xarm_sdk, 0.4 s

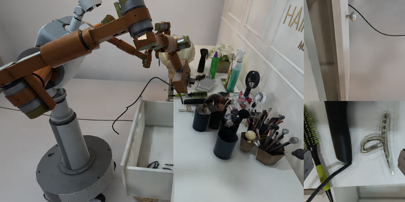R 564 4 126, 39 23 -89, -18 -93 -32, 67. L 427 464 68, -1 1 -100, -100 1 1, 84. Camera 459 -862 643, -8 82 -56, 99 10 0
right.set_servo_cartesian([563.5, 4.5, 126.2, -160.2, -18.9, -17.3])
right.set_gripper_position(674)
left.set_servo_cartesian([426.7, 464.5, 68.3, 179.4, 0.5, -90.7])
left.set_gripper_position(849)

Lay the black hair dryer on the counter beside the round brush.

right.set_servo_cartesian([509.6, -36.5, 167.6, -156.8, -18.2, -18.5])
right.set_gripper_position(673)
left.set_servo_cartesian([426.7, 464.5, 68.3, 179.3, 0.5, -90.7])
